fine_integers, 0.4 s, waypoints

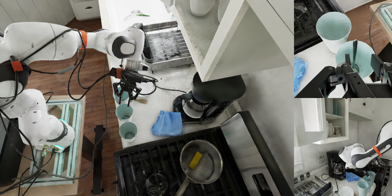R 387 70 183, -22 -65 -73, -94 34 -2, 40. Camera 457 -324 1017, 4 45 -89, 100 -7 1
38658,7009,18300,14160,-20274,5849,4027

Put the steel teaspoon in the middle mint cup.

36751,9999,26545,15736,-22267,3842,3954
